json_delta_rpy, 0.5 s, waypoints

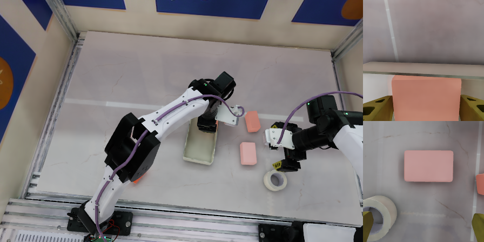R 257 -233 103, -3 41 -91, 100 4 -1, 92. L 373 -35 46, 13 -22 -97, -98 12 -16, 60. Camera 40 59 802, 38 2 -92, 8 -100 1

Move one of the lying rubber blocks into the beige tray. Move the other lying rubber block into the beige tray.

{"right": {"position": {"x": 0.8, "y": 3.4, "z": -3.1}, "rotation": {"roll": -0.2, "pitch": -0.1, "yaw": 0.0}}, "left": {"position": {"x": 0.6, "y": -0.4, "z": 1.9}, "rotation": {"roll": 0.0, "pitch": -0.1, "yaw": 0.0}, "grip": 0.81}}
